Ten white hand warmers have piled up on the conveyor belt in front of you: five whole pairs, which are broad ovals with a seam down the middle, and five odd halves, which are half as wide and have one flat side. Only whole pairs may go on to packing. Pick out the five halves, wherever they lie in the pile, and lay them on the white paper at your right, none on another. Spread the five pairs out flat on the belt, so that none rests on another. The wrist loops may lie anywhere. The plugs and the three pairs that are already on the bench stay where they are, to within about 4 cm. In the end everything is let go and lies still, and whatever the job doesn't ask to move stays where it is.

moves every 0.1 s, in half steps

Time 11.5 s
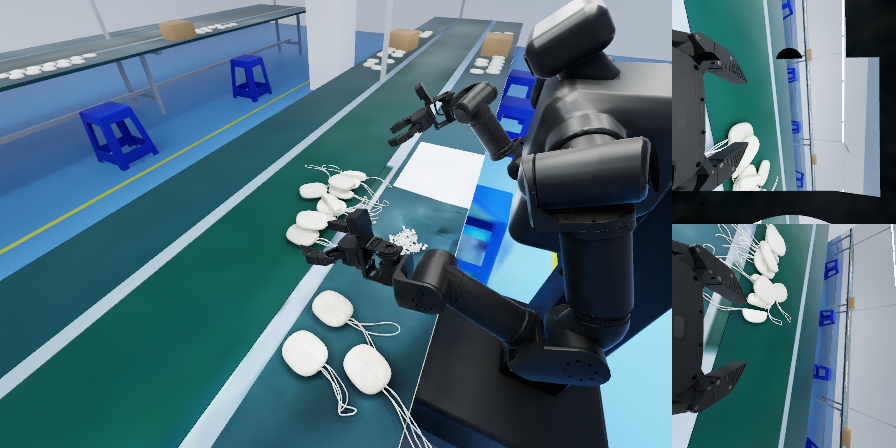C542 R545640525422560516520501598108e651630467 L480642396422529555558503581108e605631318

R496498498e498500502
R481492489502496502500e496498508
R461482480504490504500e491496518
R444474469504484506500e484494527
R430466458506480508500e480490535
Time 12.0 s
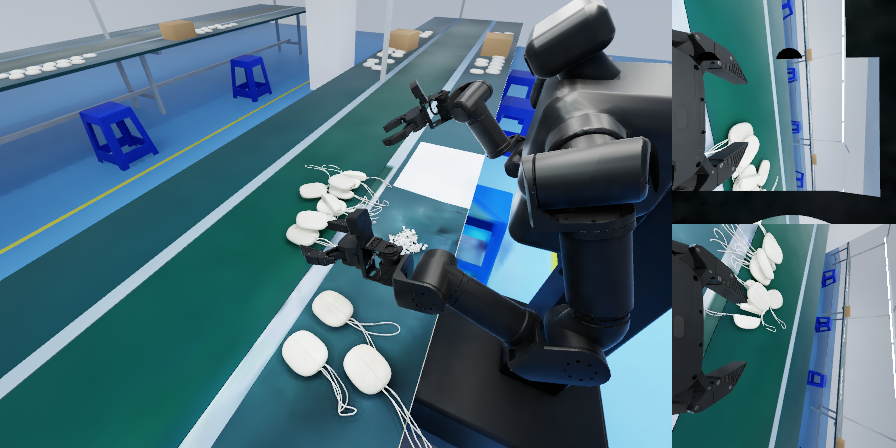C542 R536636520419557510513500599108e649629471 L480642396422529555558503581108e605631318

R421460447508478508500e478486541
R417458437508476508500e473482549
R416456427508474508500e471478554
R419458419508472506500e469472558
R425462414508472504500e468468560
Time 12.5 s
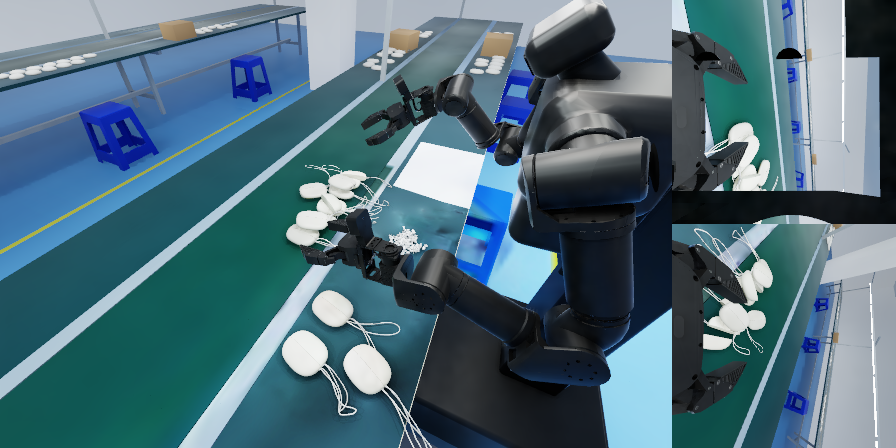C542 R515626501414551494490495599108e643623483 L480642396422529555558503581108e605631318

R435468414508474504500e470462562
R447478415508476502500e474458563
R460492424506478498500e474452563
R474502432504482494500e476446561
R485512449505488490500e480442561
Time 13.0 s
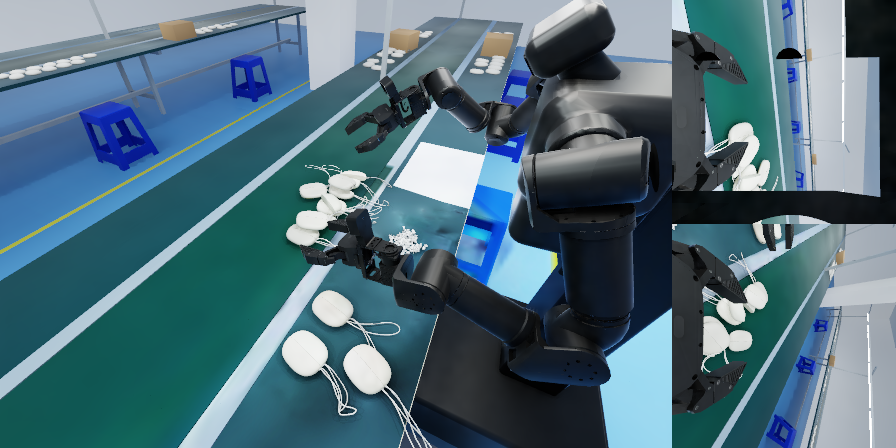C542 R504623481417552480472492596108e637612499 L480642396422529555558503581108e605631318

R496520464503492488500e485438557
R507526484503496486500e491436554
R516534505501502482500e495436550
R523538521501508480500e499436544
R528538540501514480500e506436540
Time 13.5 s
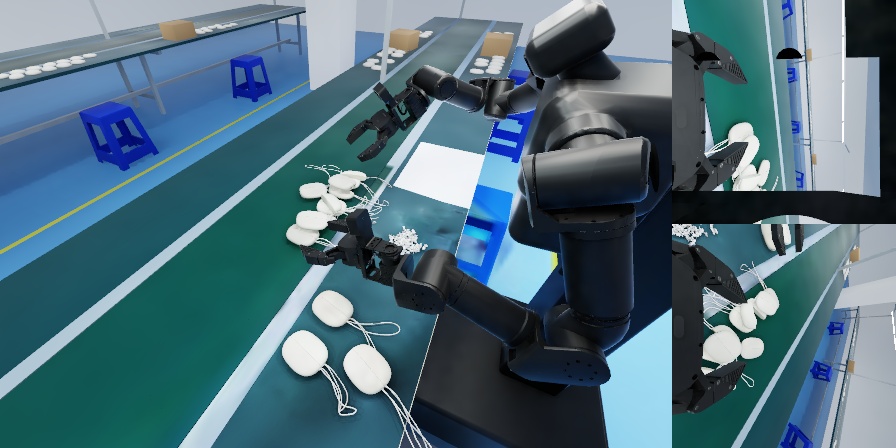C542 R508631479425564481472497596108e635596511 L480642396422529555558503581108e605631318

R535538554501518480500e512438537
R540538566501522480500e516440531
R546534573499524480500e519444525
R548530579499526480500e519448521
R547526581501526482500e519454517
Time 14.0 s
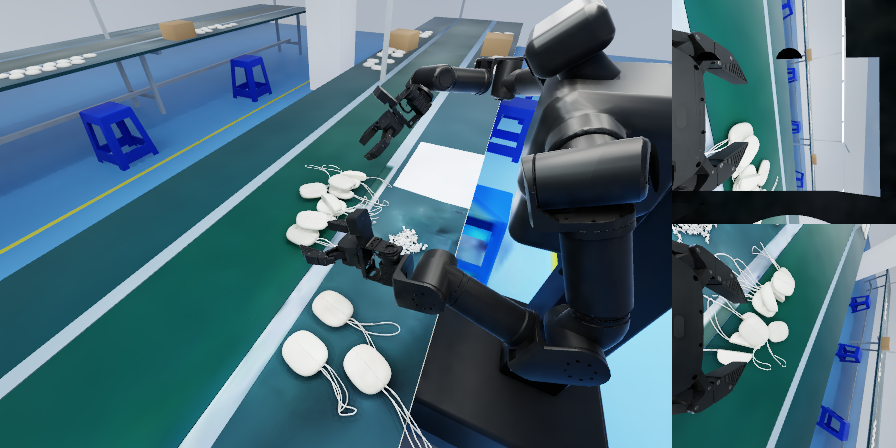C542 R519640496436576494493501600108e640582518 L480642396422529555558503581108e605631318

R548522575501526484500e519460513
R546516567499524486500e519464511
R543512559499522488500e518470507
R535510550501518490500e514478505
R526508536500512492500e510484503
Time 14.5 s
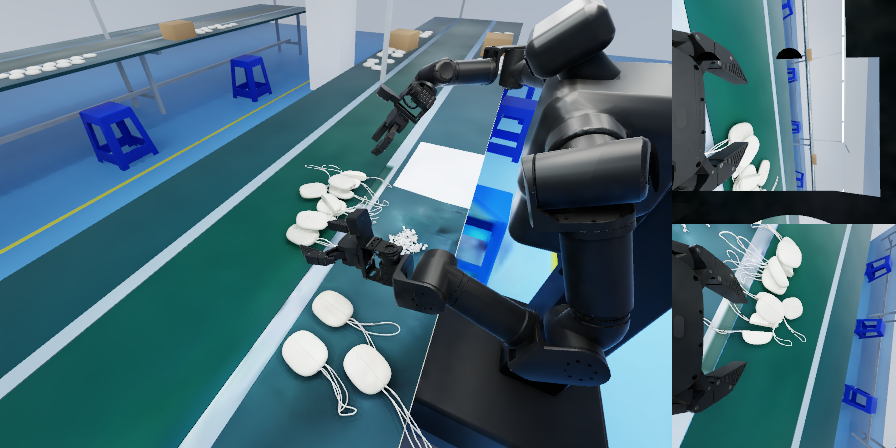C542 R530644510445583505512502599108e644575520 L480642396422529555558503581108e605631318

R515502521500508496500e506490502
R505500510e502496500
hold
hold
hold
hold
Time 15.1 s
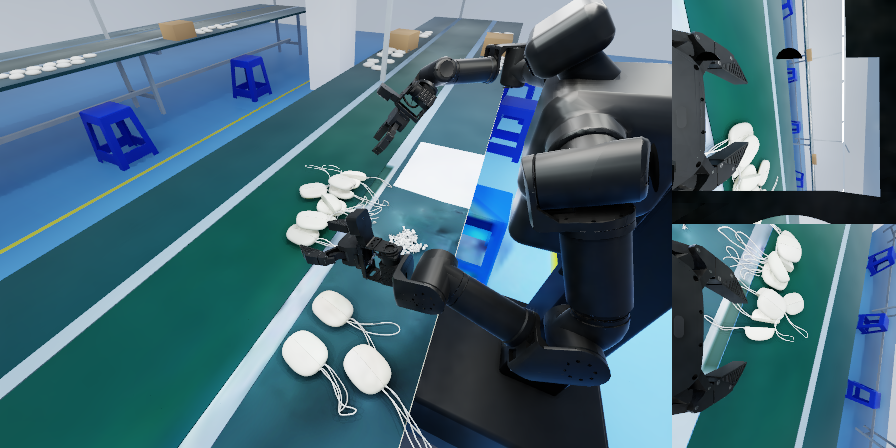C542 R531644512446584507515502599108e645574521 L480642396422529555558503581108e604631317

L513500521494506496460
L526498542490512491460
L533490558489516489460e447500475
L534490562487518489473e435500478
L536488564487520489488
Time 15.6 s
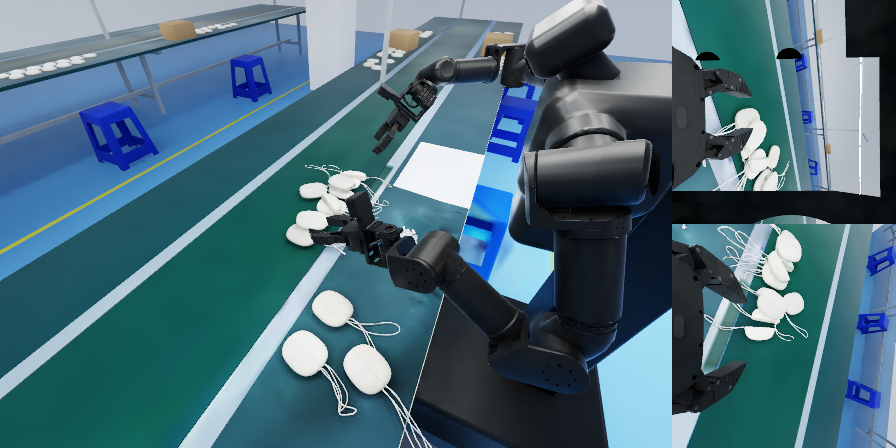C542 R531644512446584507515502599108e645574521 L487644407432542560568504574062e594631315

L538488566489518487495
L536486566489518489500
L536486566489520489500
L534486566487518489500
L534486566489518489500
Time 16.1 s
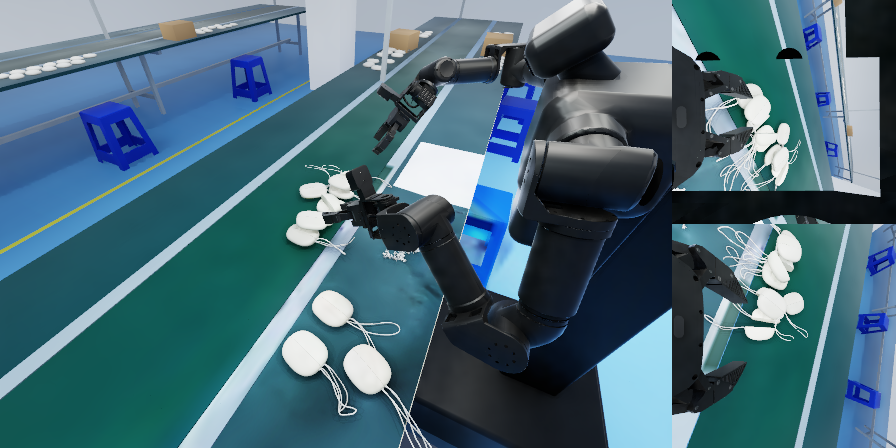C542 R531644512446584507515502599108e645574521 L497643422448558563579503561060e578633324

L520486543494512496500e448496527
L516490535494510496500e453494523
L518498533490510493500
L520492539494510494500
L512494527496506496500
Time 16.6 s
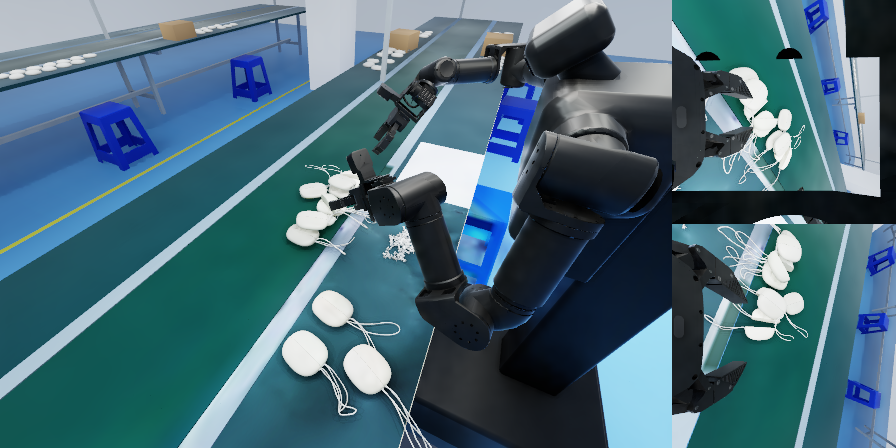C542 R531644512446584507515502599108e645574521 L502642431457564564584502554060e567632332

L511496521496506496500
L513498521496506496500
L501498512496504498500
L497498510496502498500
L503498510496502498500
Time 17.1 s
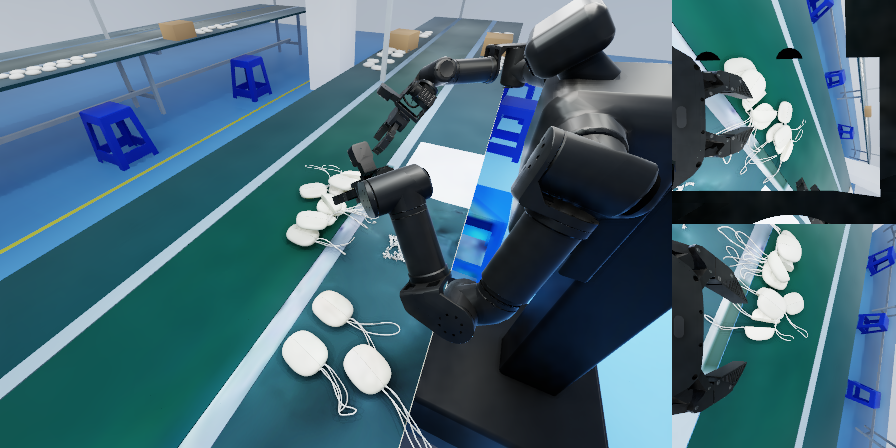C542 R531644512446584507515502599108e645574521 L505641436463567564587500550060e559629334

L501500510496504498500
L503500512
L503500510496502498500
L504500504e482490495
L494500500
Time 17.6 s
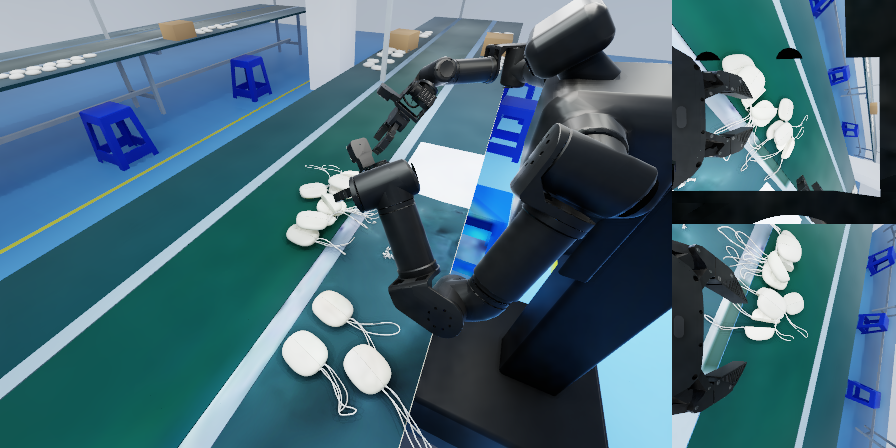C542 R531644512446584507515502599108e645574521 L506641438465570563587500548060e553627335

hold
hold
hold
hold
R488520501500500500460 L493518514500502500500
R476540503502500500460 L486534529
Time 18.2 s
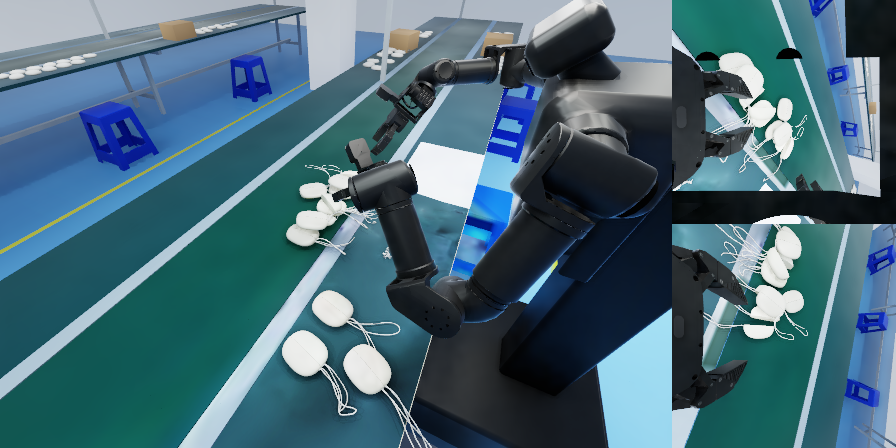C542 R529646514446584508515501599097e644575520 L505643440465569563588500548060e552626333

R470556496500500498460 L482548535498504500500
R468560494500500498470 L484550539500506500500e463474482
R466560496500500500486 L480554537e465476490
R466560494500500500494 L480556537498506500500
R480536495 L491534523
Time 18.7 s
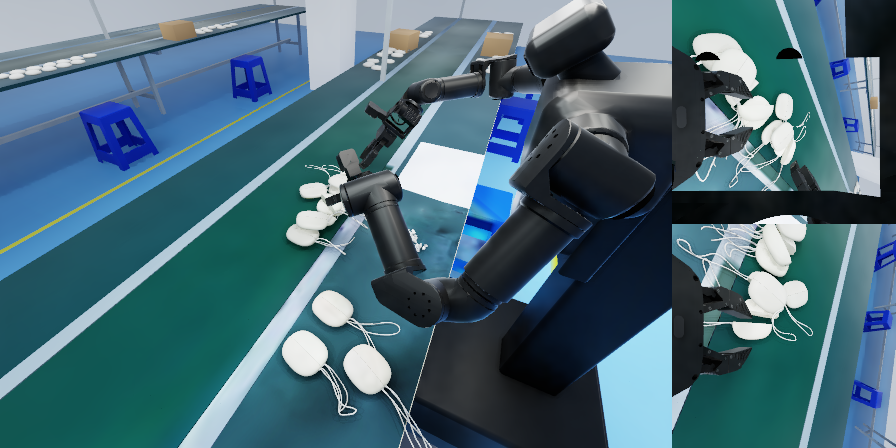C542 R522660514446584509515499599060e635583518 L500655450468569565590499544060e545621332

R480530495 L489528517
R476532501 L487528525
R476536497 L490530527
R484522495 L495518516
R488518495 L495514512
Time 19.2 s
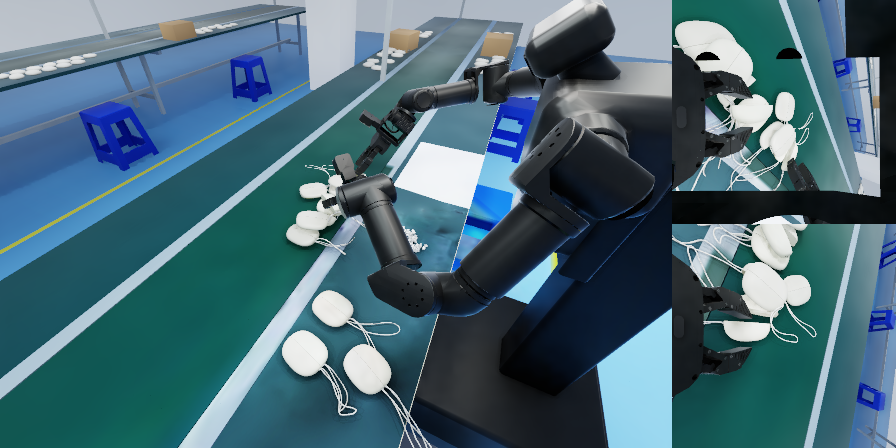C542 R518667514446584509516499599060e631586516 L497661455468569565590500544060e544621335

R486516497 L493514514
R488516497 L495514516
R490514497 L495512512
R492508498 L498506508
R492508496 L498506508
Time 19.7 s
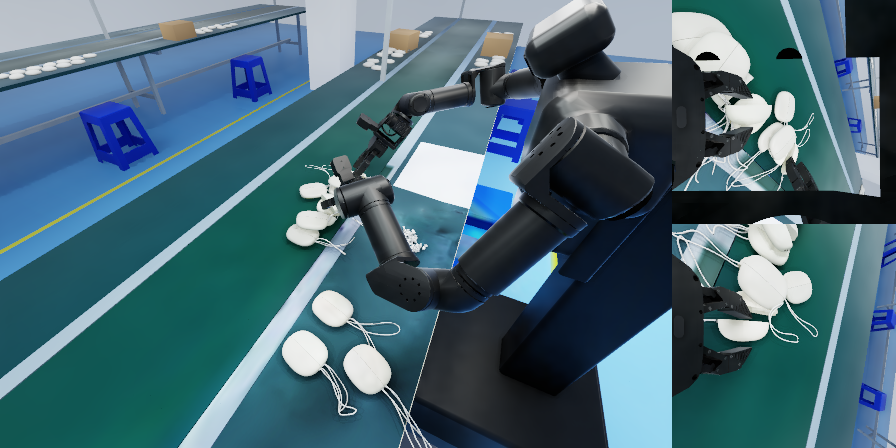C542 R516670515446584509516499599060e629588515 L496663457468569565590500544060e544621338

R490510495 L495508510
R490512495 L495510510
R490510495 L498508508
R494504496 L500504506
R496500496
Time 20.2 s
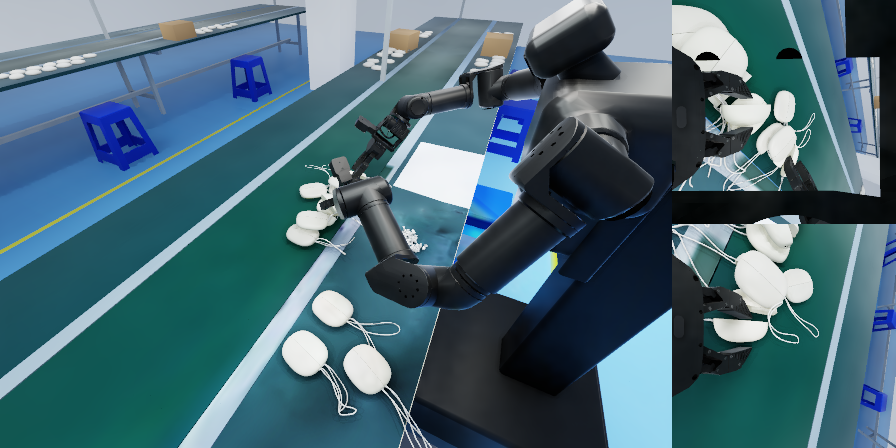C542 R514672515446584509516500599060e627589514 L495665459468569565590500544060e543621339

R496498496
R496498496
R496500496
hold
hold
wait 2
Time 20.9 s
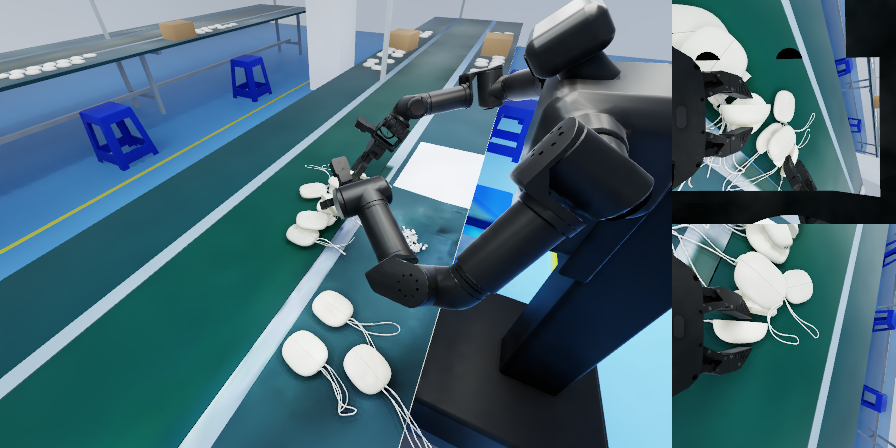C542 R514673514446584509515500599060e627589514 L495665459468569565590500544060e543621339

R500500500500500500460 L500500500500500500460
R500500500500500500460 L500500500500500500460
R500500500500500500460 L500500500500500500460
R500500502500500500460 L500500500500500500460
R500500500500500500460 L500500500500500500460
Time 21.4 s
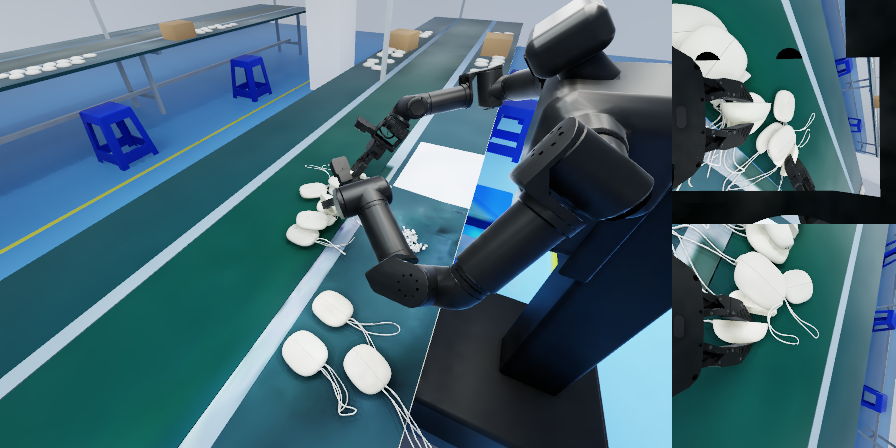C542 R514673514446584508515500599044e627589514 L495665459468569565590500544045e543621339

R500500500500500500460 L500500500500500500460
R500486500 L500486500
R502474500 L500474498
R502452500 L502452500
R504438504 L502436500
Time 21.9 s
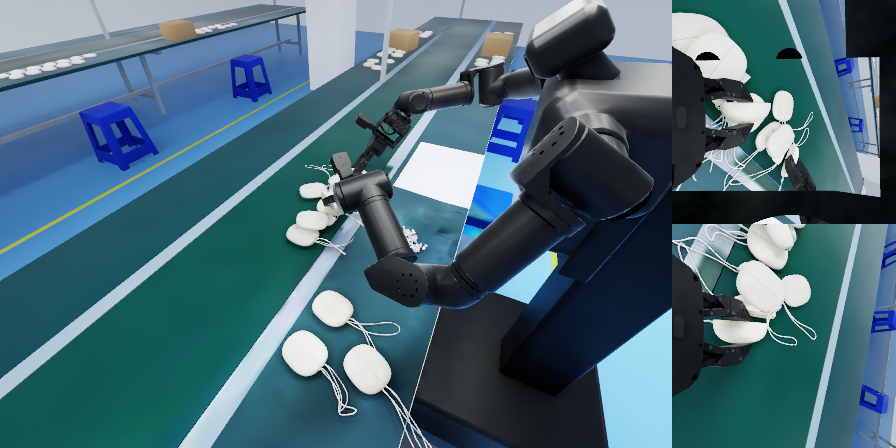C542 R515667513447584508515500599044e628587515 L496660458469570564590500544045e543620340

R502434504 L502432500
R502438504 L500434500
R502462504 L500460500
R500484504 L498482502
R502496504
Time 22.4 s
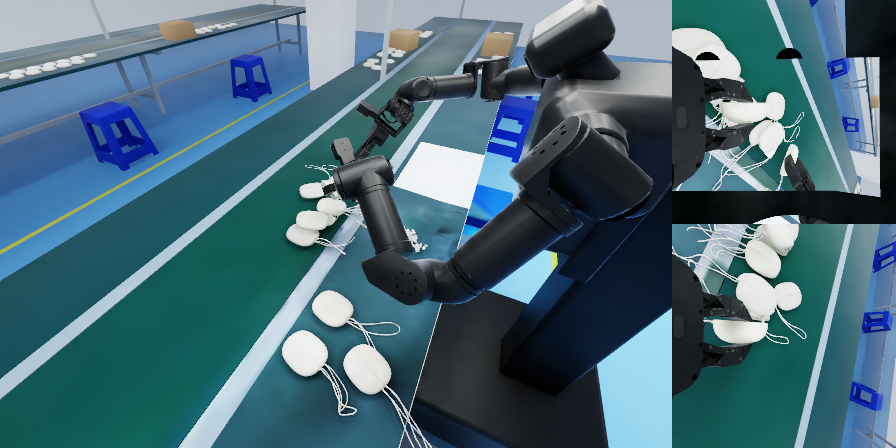C542 R515658513446584508515500599044e629583516 L496650458468569565590500544045e541619341

R502498504
hold
hold
hold
hold
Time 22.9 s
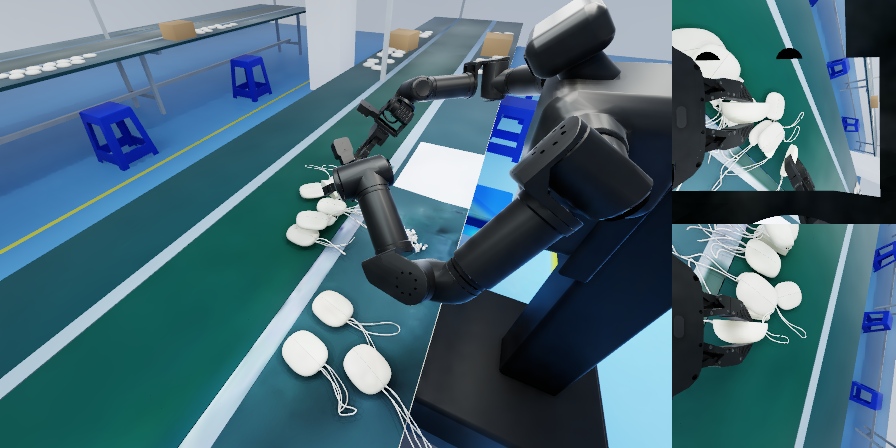C542 R515658513446584508515500599044e629583517 L496650458468569565590500544045e541619341

hold
hold
hold
hold
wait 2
R522500503
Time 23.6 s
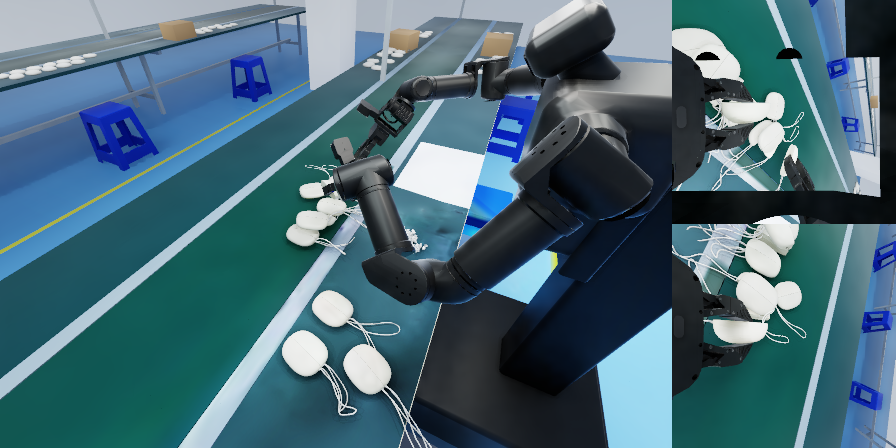C542 R516657514446584508515500599044e631583517 L496650458468569565590500544045e541619342

R542500508500502500490
R559504515500504500490 L520500509500504500490
R565504516500504500490 L541502518500510500490
R569504516500504498490 L561504526500514500490
R569504514500504498490 L569506528500516500490
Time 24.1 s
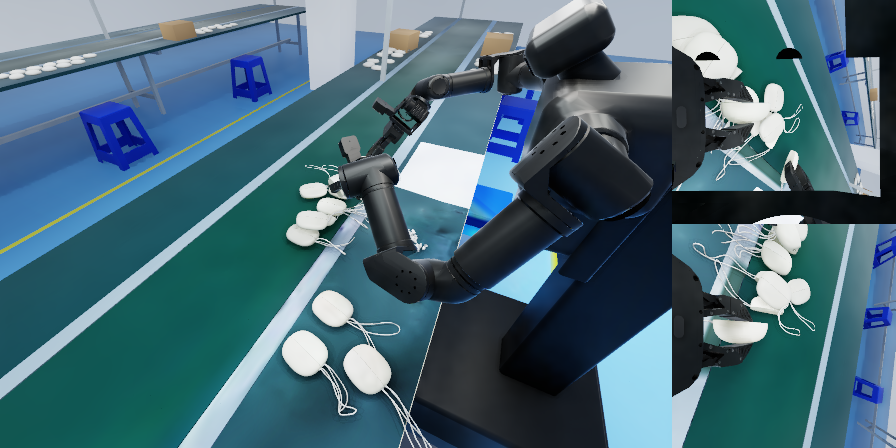C542 R530657517446584510518500598044e644578519 L504650462472569567592500538045e542620342

R569504514500504500490 L570506528500516500490
R569506514500504500490 L569506528500516500490e498498502
R571506514500504498490 L569506528502516500490e496496504
R571506514500504498490 L565504526500516502490
R571506514500504498490 L567504526500516500490
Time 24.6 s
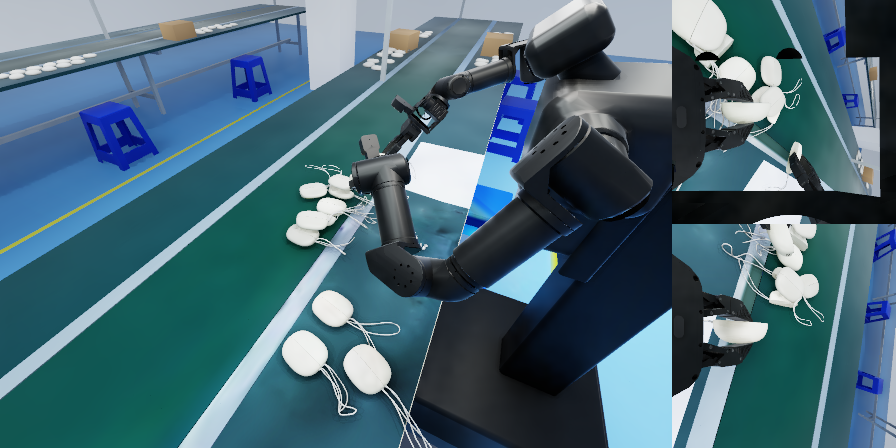C542 R547657521446583512522500598044e659568520 L521651468482569570597499525045e542620344

R571506514500504498490 L566502530502518500490
R571506514500504498490 L567504528502516502490
R571508514500504498490 L567504526500516502490
R571508514500504498490 L569502528500516500490
R573506514500504498490 L565502528502516500490
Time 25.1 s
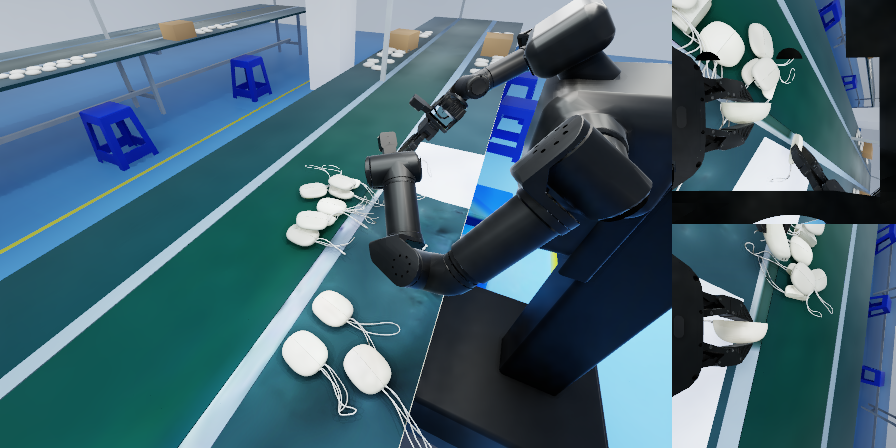C542 R563657525446583514526500597044e670556517 L538652475492568573599499511045e543620348

R573506514500504498490 L567502528502516500490
R571508514500506498490 L567504526500516500490
R571514514 L567504528500516500490
R571516514500506500490 L565504528500516502490
R569526514 L567504528500516502490e493490526
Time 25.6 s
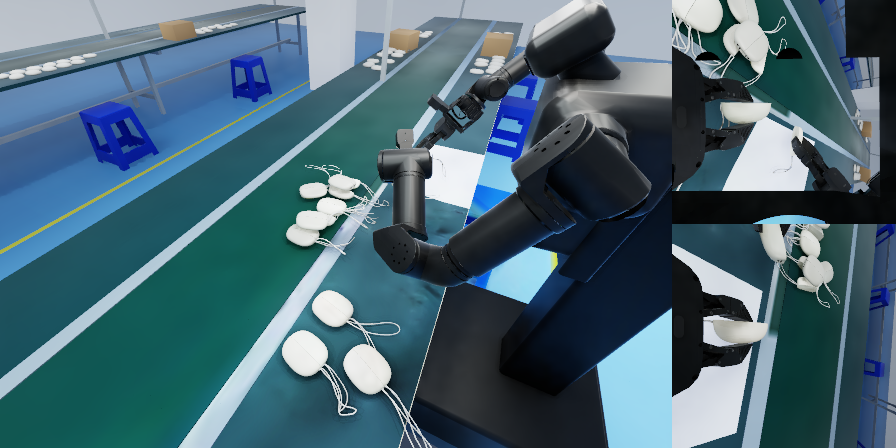C542 R580658529446582517530500595044e677545513 L555653482502567574600499498045e544620354

R568534510 L567504528502516500490e493488526
R558546507498504496490 L563506526500516500490
R548552509500506498490 L565506524500516502490
R526544503 L565504526502516502490
R516536497 L567506526500518500490
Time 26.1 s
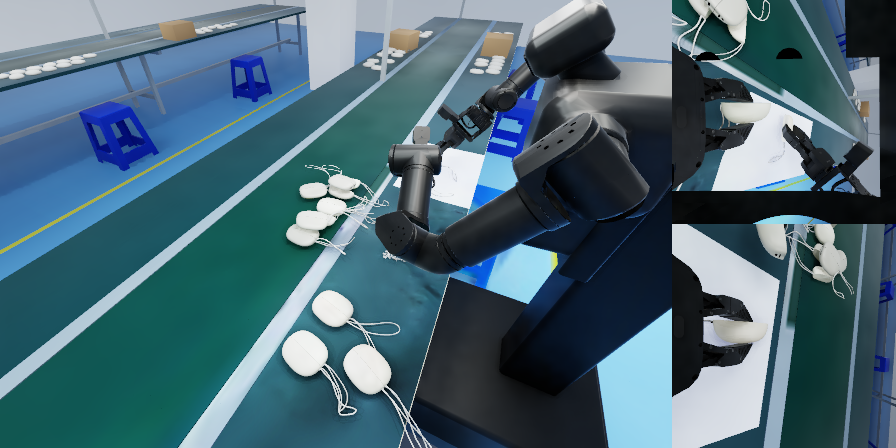C542 R590668531447583518532500595044e678545513 L571653489513567573599499483045e544618362

R506528498 L565508526500518500490
R504528498 L563508526502518502490
R502518496500500498522 L561518524500518502490
R500506496500500498522 L563522524500518502490
R500502498498500500519 L555534521500516502490
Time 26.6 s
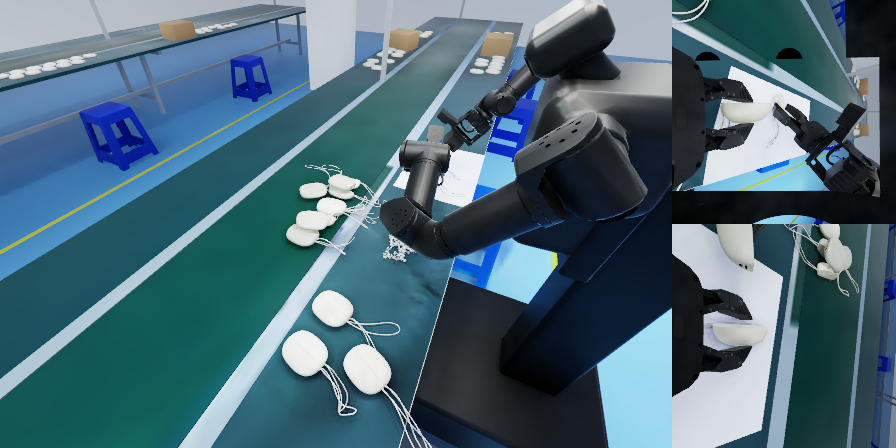C542 R591671531448583519533499595058e677547513 L587656495524566571595500468045e546616370

R500500498498500500509 L549546519500516500490e502488526
R506484496 L537556512500514502490e501490520
R510468497 L527560510500514502490
R510458501 L518550505498510502490
R508456500 L506536500
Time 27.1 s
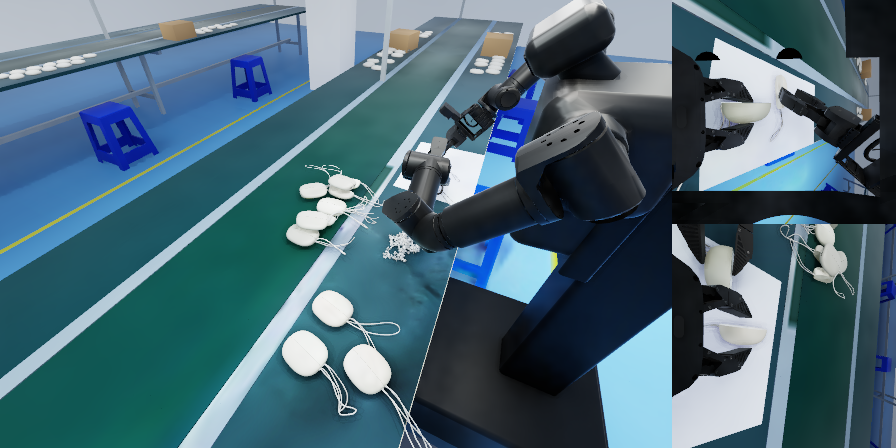C542 R593665531448583518533500594063e679542511 L595668498531566569591500459045e548615375

R502454508 L504526500
R497450516 L504526500
R491454525 L504518498500502500521
R489462525 L504506498500502500521
R491470522 L502502498500500500518
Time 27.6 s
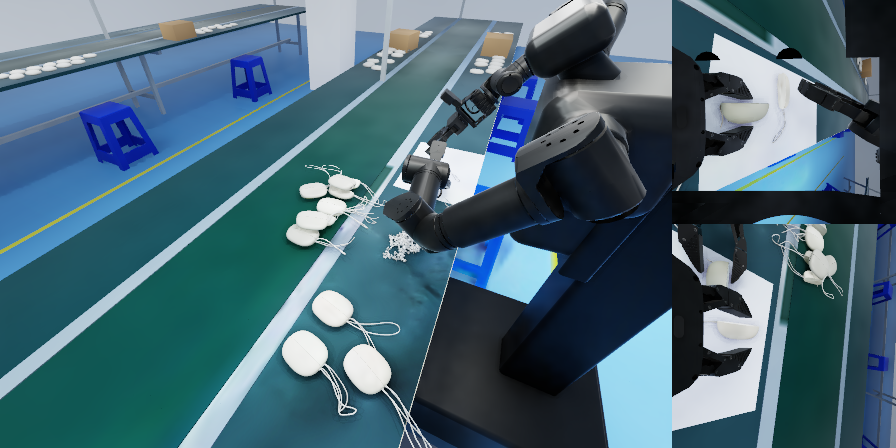C542 R591654535448583518533500595063e681536508 L595671499532565569591500458059e548616375

R495480516 L502504498500500500508
R495486514 L502504498
R495488512
R495486512 Le494492504
R497488510 Le492492504
